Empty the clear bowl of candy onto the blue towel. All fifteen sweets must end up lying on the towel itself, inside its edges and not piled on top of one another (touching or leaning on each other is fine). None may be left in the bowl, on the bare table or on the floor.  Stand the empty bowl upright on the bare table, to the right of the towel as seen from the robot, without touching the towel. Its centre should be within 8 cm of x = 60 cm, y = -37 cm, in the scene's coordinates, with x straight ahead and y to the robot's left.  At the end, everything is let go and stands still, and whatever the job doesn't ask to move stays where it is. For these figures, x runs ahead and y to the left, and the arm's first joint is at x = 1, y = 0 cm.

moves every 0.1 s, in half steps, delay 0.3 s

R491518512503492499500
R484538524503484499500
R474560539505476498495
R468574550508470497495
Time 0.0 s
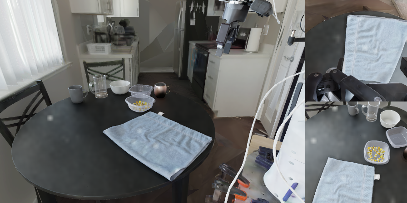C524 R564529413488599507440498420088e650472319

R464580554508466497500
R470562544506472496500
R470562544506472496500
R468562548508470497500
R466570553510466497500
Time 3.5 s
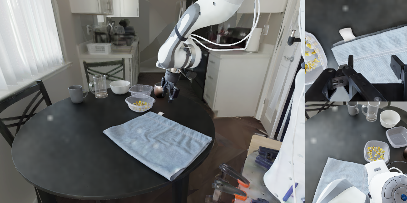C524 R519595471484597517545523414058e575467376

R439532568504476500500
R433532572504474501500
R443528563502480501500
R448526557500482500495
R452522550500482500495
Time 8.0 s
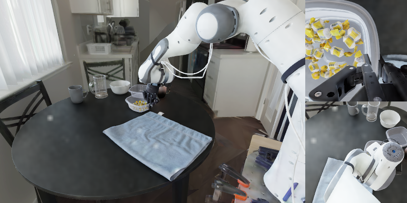C524 R495619498480596518571527435015e558497399

R500482500
R501464498
R501442498
R504422495
R510422491
R514432486
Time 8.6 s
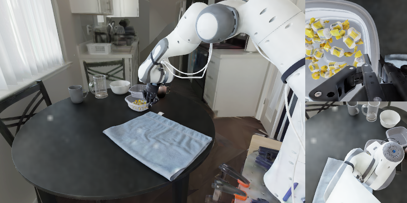C524 R494618499479596519571528435015e558497399

R519456484496500494490
R521476480497500492490
R523490479495500491490
R524494477495500490490
R523494479495500491490
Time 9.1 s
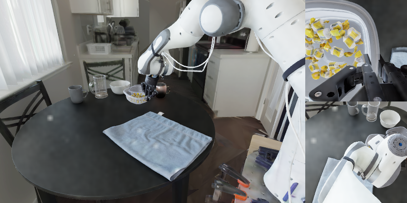C524 R492607501476595520570531436015e560493398

R523492481497500492490
R520492482498502493490
R512490485
R505494487
R500496494
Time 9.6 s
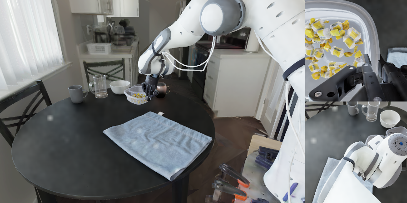C524 R494607499479596519571528436015e560492397

hold
R501502503
R500504504
R499502504
R496502505
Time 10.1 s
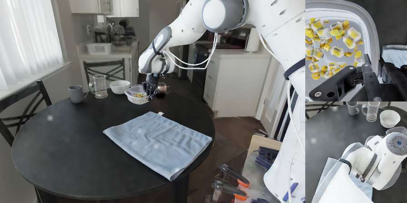C524 R495606497480596518571527435015e561490396

R496502505
R496502505
R496502505
R496502505
R496502505
R496502505
R496502505
R496502505
R496502505
R497502503
R499502504
R499504504
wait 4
R507496477498506499490
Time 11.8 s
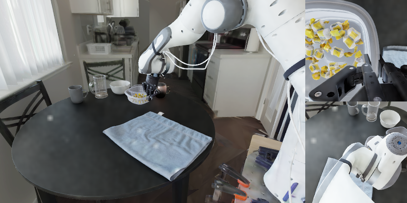C524 R495606498480596519571527435015e560490396

R514494454496514499490
R522490427495522496490
R531484400493526495490
R537476385492530493490
R536474404493522495490
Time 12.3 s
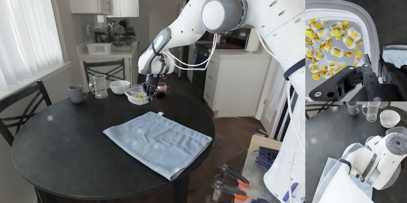C524 R495607496481597518568526431015e560489394

R538472403493526495490
R543470401491530494490
R547472398490532492490
R543468386487534490490
R541466379480536490490
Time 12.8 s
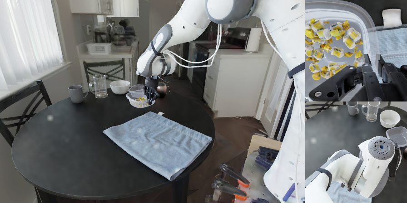C524 R497605481487598517556521420015e560482386

R538466392481532493490
R537464394480536492490
R536462392476540490490
R534468413480532492490
R527464414479532494490
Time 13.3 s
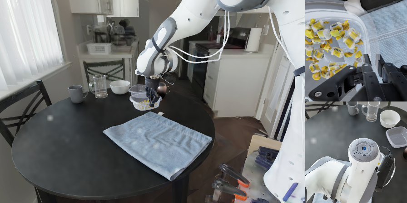C524 R499602467494599512541513410015e561477378

R526462413474536494490
R523460410470542495490
R516456410465544495490
R508454415464544499490
R500454423463544502490
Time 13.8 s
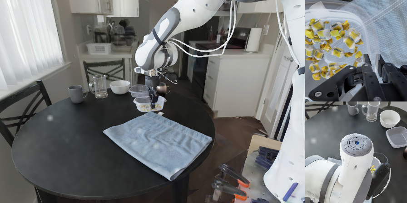C524 R502598453501600499518499402015e565472374

R494454433460544504490
R494456439459544505490
R493456452458544507490
R491458458458542509490
R489460463456542513490
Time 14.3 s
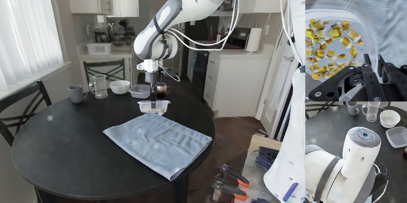C524 R502593442500598480494480402015e568470373

R486464469456540515490
R484470474455538517490
R484474481457538517490
R482480486456536519490
R483482489455534521490
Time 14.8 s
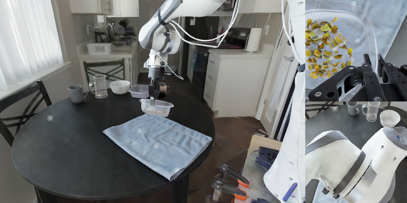C524 R501587437486590460471457414015e570470377

R483482493456532524490
R486482497456532525490
R488478502456528530490
R491472505457526533490
R494470509457524537490
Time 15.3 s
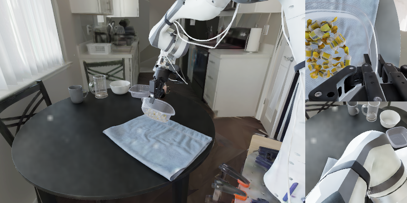C524 R500585437466576444460435436015e571473383

R497468512459522540490
R502468516460516540490
R507470520462512541490
R508474523464508542490
R508478523464504542490
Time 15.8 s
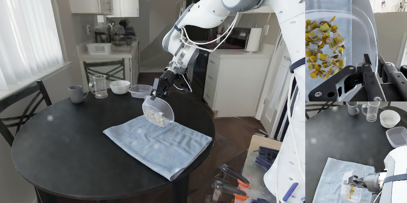C524 R501582439444552436464415462015e573477392

R485480500470502538490
R463482479473500535490
R438482454478500530490
R425480438478500528490
R423480433481500527490
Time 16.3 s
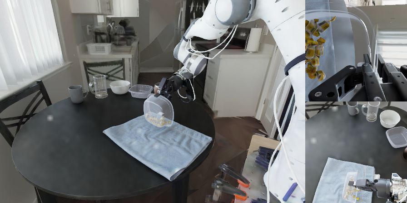C524 R504580442433525430481403484015e575485403

R428480431481502527490
R433484431479502526490
R437486430479504526490
R454488448486504520490
R462490455486504520490
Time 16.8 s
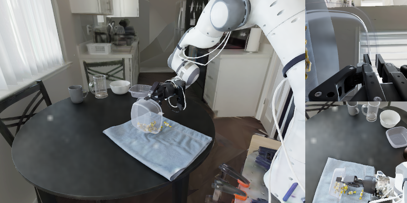C524 R490580430432505427495400498015e571491406

R466488461484504519490
R475486471486504518490
R489490485486506520490
R502490501483506521490
R512482513482506523490
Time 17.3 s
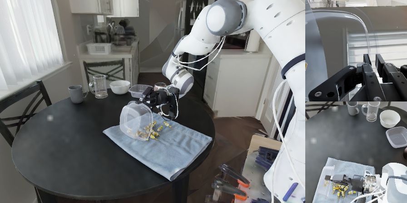C524 R483580422432494427503400506015e569494407

R515478521480506524490
R516464526482504523490
R515454527482504523490
R507460520488504519490
R501470513492504514490
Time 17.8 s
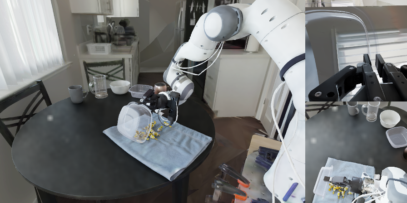C524 R484579422433480429512402517015e569499410

R497480507494504509490
R495482502495504507490
R495484502495504507490
R497488501496502505490
R500494500
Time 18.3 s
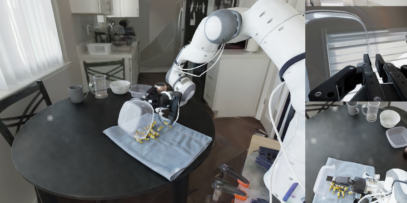C524 R486576424433474430517404520015e570501412

hold
hold
hold
hold
R501496503507500494490
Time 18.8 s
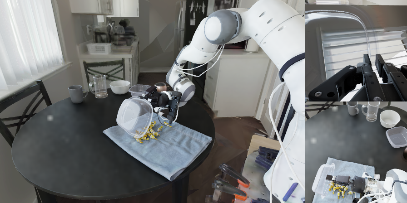C524 R485574424433470431520404522015e570501412

R502492505513500490490
R506484513524500477490
R507476520535500466490
R513474522542498459490
R517470522544498455490
R525478525544500453490
R529490529544500453490
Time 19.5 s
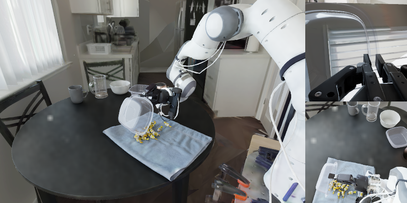C524 R486573428431481430514402513015e571497410

R535502535542502454490
R539512543542502454490
R543520549542502454490
R546524557542502454490
R546526563544500455490
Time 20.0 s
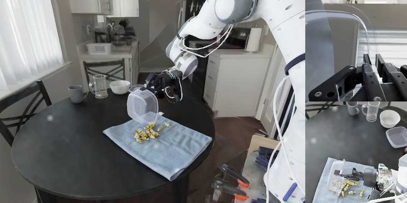C524 R490570437432519429487402485015e574483400

R548526570544500455490
R547526577544500455490
R548526581543500457490
R549526584545500457490
R550524586545502457490
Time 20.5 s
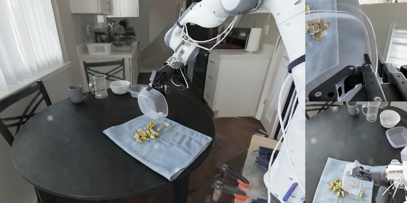C524 R498575448441552438464414463015e575478395

R551522589545502457490
R551520589545502457490
R553522590545500457490
R551524589545500457490
R551530589545500457490
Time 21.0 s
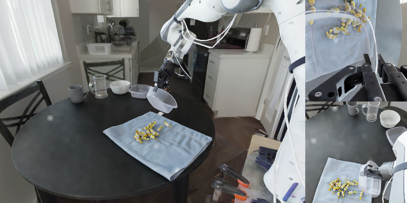C524 R505580461455575453448434446015e574477393

R548538590544500459490
R533532569533500470490
R532542566533500470490
R537550570535500466490
R532542562531500471490
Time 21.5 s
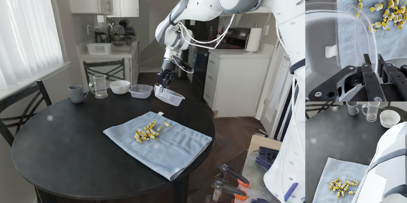C524 R515587476476594474435465433015e570478390

R532548562533500470490
R533552564537500467490
R528540554533500472490
R529548552533500470490
R530554555537498467490
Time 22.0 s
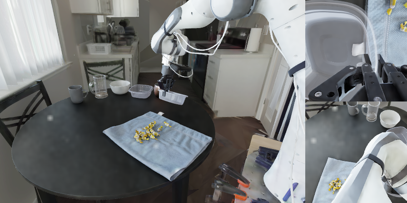C524 R519595484490599488431485429015e565481390

R525540546532498474490
R522542543532498474490
R520538542531498476490
R520536542531498476490
R515524534525498480490
